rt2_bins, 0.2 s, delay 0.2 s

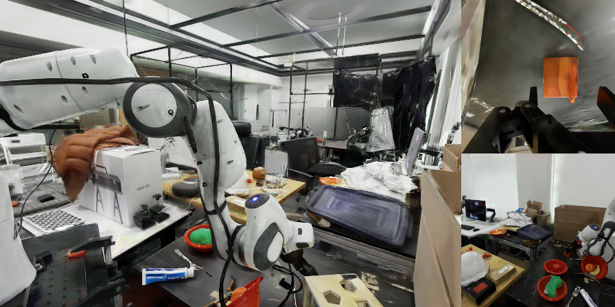R 716 -196 61, 53 -10 -84, 19 98 0, 65. Camera 168 -564 577, 56 80 -20, 82 -57 0

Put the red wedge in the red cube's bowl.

0 130 128 124 129 127 128 65
